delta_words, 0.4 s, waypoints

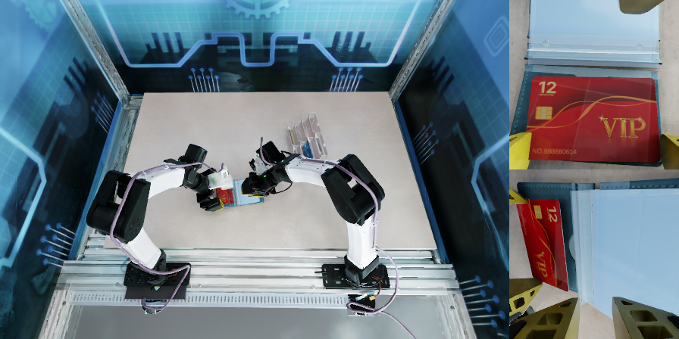R -35 919 429, -65 76 -9, 75 65 14, 22. L -137 928 434, 47 88 8, 18 -1 -98, 84. Camera 953, -1 87 50, 100 1 0

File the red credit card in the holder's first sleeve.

R right 13 down 4 near 2 tipnear 2 cw 1 tipright 3 open 1 L right 3 down 3 away 2 tipaway 1 close 11
